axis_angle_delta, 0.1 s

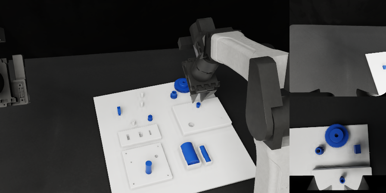R 421 -220 65, 36 3 -93, 8 -100 0, 24. L 342 251 218, 74 -1 -67, 1 -100 2, 74. Camera -126 4 706, 67 -8 -74, -13 -99 0

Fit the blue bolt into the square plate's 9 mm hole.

right position: 0.2 -0.6 -0.4; rotation: 0.35 0.08 -0.93 1.4; gripper: 2.5
left position: 0.0 0.0 0.0; rotation: -0.07 0.99 0.09 0.1
